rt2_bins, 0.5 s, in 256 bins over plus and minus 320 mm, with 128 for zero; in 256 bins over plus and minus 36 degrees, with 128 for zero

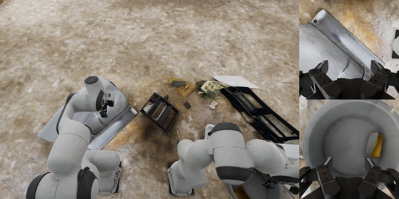R -63 -748 205, -6 -4 -100, -69 72 1, 64. L 329 263 313, 1 -2 -100, -100 -2 -1, 85. Camera -167 -16 1246, 54 -1 -84, 2 -100 2

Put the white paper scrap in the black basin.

0 156 116 160 125 130 188 18 128 128 128 128 128 128 0
